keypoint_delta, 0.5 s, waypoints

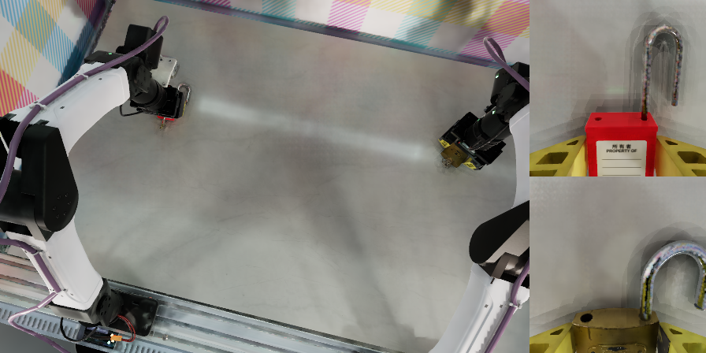R 446 731 261, 4 100 -1, 67 -4 -74, 48. L -226 725 370, 4 97 24, 98 0 -18, 38. Camera 748, 1 96 27, 100 -1 0

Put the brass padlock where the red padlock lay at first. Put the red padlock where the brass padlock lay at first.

R497498505529498476469503541 L495502499465498510539498497
